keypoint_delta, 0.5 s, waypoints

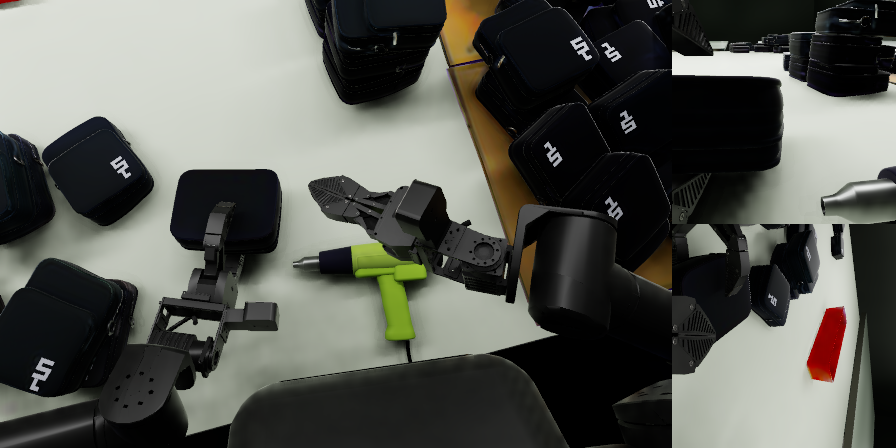R -24 591 194, -79 41 45, 50 0 87, 0. L -176 720 188, 10 35 93, -1 94 -35, 98. Camera 777, 0 97 24, 100 0 0

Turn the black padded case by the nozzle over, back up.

R403534537501506497501506497 L500493487495533465503533505
